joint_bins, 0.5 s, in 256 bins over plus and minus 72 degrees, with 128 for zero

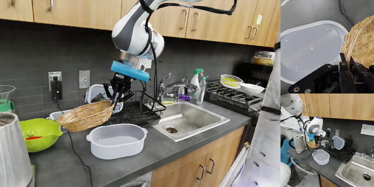R joints 6 6 -1 -136 28 147 23, 529 80 339, 10 28 -95, 65 71 28, 7. Camera 29 532 615, 60 -74 -30, -76 -65 8

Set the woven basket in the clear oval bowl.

114 132 117 126 130 112 90 1
